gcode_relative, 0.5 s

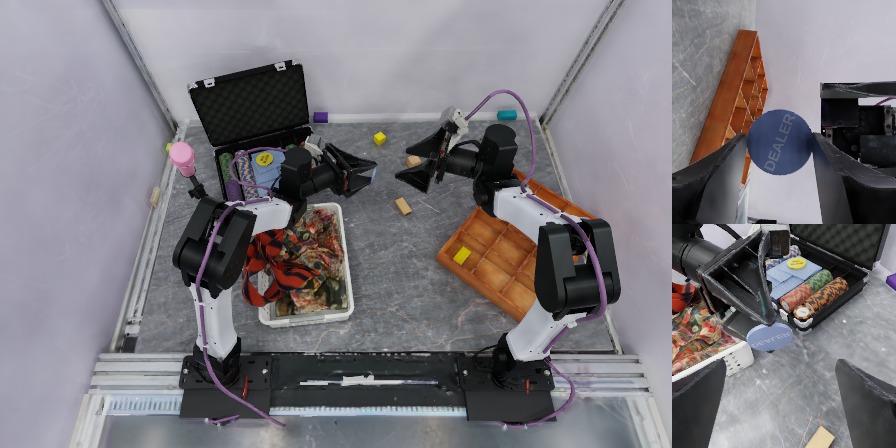R 417 -96 230, 36 93 -6, 92 -37 -13, 81. L 428 -14 180, 56 -81 -18, 11 -14 98, 48. Camera -155 38 960, 49 3 -87, 1 -100 -2

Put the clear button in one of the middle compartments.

T1 G91 G1 X-4.2 Y2.4 Z2.5 A0.2 B-1.3 C0.8 S80.2
T2 G91 G1 X-3.7 Y-2.4 Z1.0 A-0.9 B0.2 C-0.5 S36.8
